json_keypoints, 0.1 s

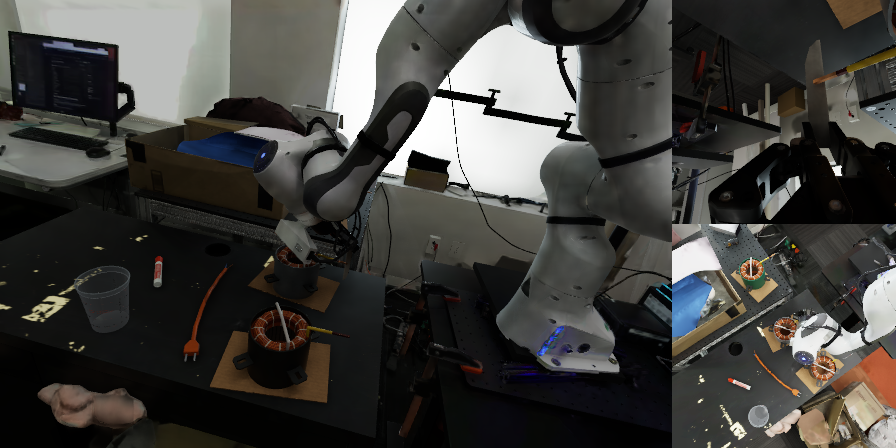R 406 -145 167, -54 -48 -69, 67 -74 -1, 19. Camera 406 577 572, 6 -90 -44, -98 -14 16
{"arm": {"points": [470.1, -86.8, 250.1, 392.4, -130.4, 167.3, 418.7, -159.2, 167.0]}}

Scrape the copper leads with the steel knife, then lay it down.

{"arm": {"points": [456.5, -89.5, 252.0, 387.6, -140.4, 167.4, 401.3, -155.0, 167.4]}}
